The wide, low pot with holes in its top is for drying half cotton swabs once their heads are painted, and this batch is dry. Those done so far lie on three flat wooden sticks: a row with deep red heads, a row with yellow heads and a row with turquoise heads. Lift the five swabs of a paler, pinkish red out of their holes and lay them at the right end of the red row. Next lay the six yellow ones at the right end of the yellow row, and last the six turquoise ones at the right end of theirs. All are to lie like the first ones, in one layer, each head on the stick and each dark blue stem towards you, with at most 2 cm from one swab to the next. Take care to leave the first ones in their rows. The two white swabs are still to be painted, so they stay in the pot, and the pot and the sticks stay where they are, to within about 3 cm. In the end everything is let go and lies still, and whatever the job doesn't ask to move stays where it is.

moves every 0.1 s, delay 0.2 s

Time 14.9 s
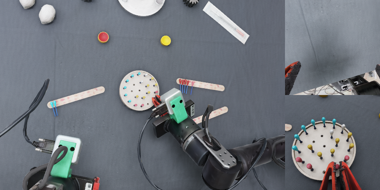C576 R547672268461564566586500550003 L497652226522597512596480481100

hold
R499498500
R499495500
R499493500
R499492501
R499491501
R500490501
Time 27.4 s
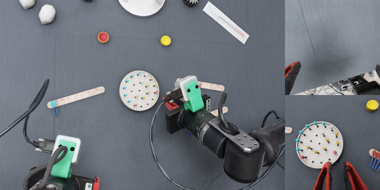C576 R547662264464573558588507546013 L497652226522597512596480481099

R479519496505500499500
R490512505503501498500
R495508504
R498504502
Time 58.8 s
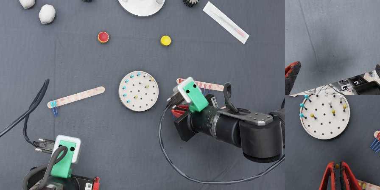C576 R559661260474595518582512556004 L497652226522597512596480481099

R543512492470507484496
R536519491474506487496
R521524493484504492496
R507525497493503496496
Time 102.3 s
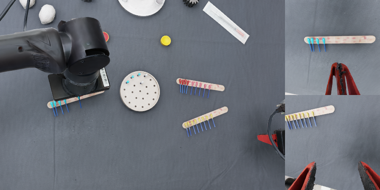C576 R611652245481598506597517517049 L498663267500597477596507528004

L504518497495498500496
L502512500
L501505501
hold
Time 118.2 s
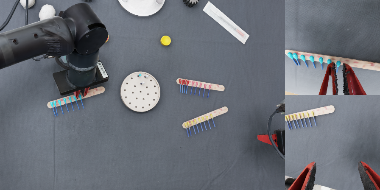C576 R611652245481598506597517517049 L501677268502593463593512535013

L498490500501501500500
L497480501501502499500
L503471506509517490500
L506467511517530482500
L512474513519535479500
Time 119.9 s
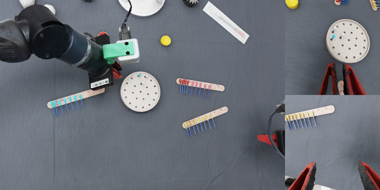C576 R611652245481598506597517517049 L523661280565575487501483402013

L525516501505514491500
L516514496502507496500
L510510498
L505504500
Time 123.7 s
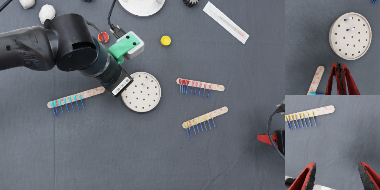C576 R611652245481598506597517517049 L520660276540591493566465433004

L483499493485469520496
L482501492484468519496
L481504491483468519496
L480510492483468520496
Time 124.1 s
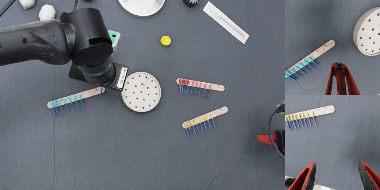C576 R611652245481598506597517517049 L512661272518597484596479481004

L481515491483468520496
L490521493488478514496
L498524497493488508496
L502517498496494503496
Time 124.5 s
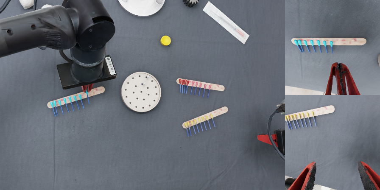C576 R611652245481598506597517517049 L504666270503594466596507528004

L503510499
L501504500
hold
hold
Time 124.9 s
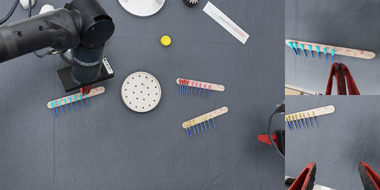C576 R611652245481598506597517517049 L504672269502592461593513536004

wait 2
L500504500
L501508500
L502510499
L503510499
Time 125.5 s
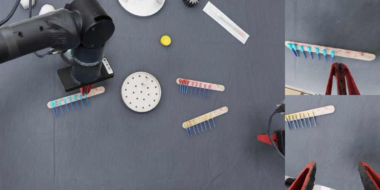C576 R611652245481598506597517517049 L504673269502592461593513535004

L502507499
L501505499
L500502500501500500514
L500501500501500500509
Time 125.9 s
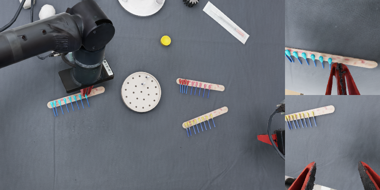C576 R611652245481598506597517517049 L504677269502592461593513535004

L500500500500500500505
hold
hold
hold
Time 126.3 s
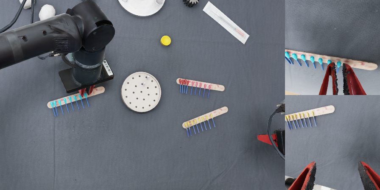C576 R611652245481598506597517517049 L504677269502592462593513535013

L499490500
L498480500
L495461498507506497500
L489447497514512494500
L476452484519517490537
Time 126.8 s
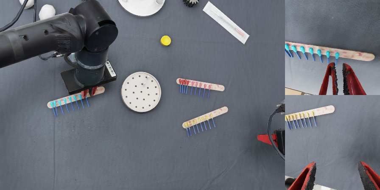C576 R611652245481598506597517517049 L506673268502593462594511533013

L465465472522520489537
L457478460520519489522
L456485457519518490500
L460489461514513493500
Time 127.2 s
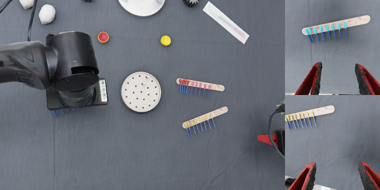C576 R611652245481598506597517517049 L499656259509599487599492507047

L465492464509508495500
L475494477506504497500
L483496483503501498500
L491498493
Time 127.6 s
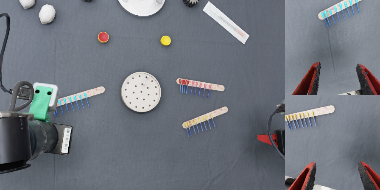C576 R611652245481598506597517517049 L486651245518598504598483486049

L497499497
L499500500
hold
hold
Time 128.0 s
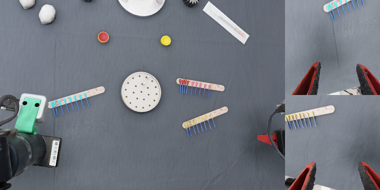C576 R611652245481598506597517517049 L483651242519598505597482486049

hold
hold
hold
hold
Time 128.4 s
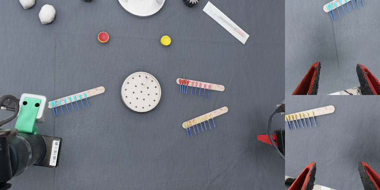C576 R611652245481598506597517517049 L483651242519598506597482485049

hold
hold
hold
hold
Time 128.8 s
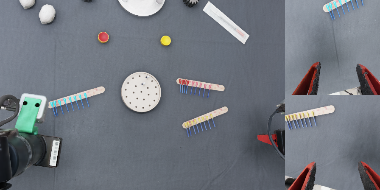C576 R611652245481598506597517517049 L483651242519598506597482485049

hold
hold
hold
hold
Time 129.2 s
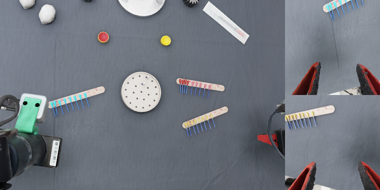C576 R611652245481598506597517517049 L483651242519598506597482485049

done
